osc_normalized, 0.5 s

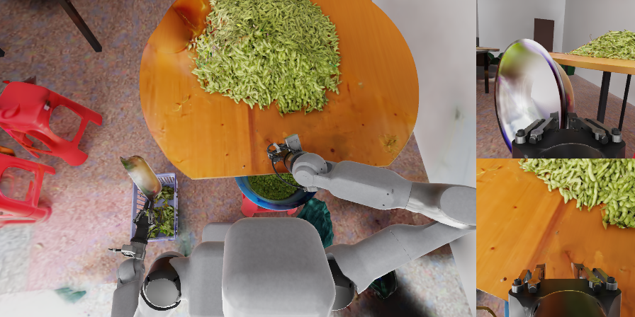R 444 -102 111, 52 26 -81, 44 -90 0, 40. L 275 408 -71, 98 -12 -13, -11 -99 9, 11. Camera 72 15 1117, 31 2 -95, 1 -100 -1

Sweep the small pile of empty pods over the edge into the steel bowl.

[0.000, 0.000, 0.000, 0.000, 0.000, 0.000, 0.08, 0.149, -0.068, 0.726, 0.464, 0.007, -0.340, 1.00]
